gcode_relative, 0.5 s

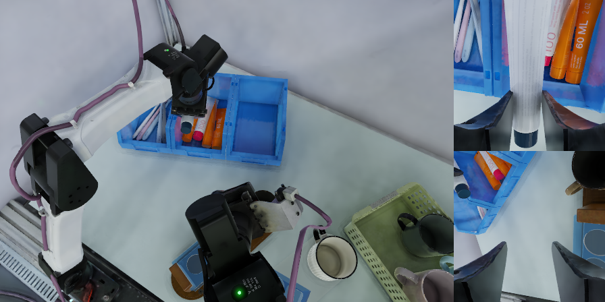R 285 68 208, 70 28 -66, -29 -73 -62, 47. L 457 281 153, 35 34 -87, 48 -87 -15, 27. Camera 149 -28 770, 38 24 -89, 52 -86 -2

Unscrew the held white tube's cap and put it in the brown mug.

T1 G91 G1 X-19.2 Y45.6 Z7.4 A29.2 B4.1 C0.8 S47.5
T2 G91 G1 X-110.0 Y-32.4 Z18.0 A-24.7 B-2.3 C16.6 S0.0
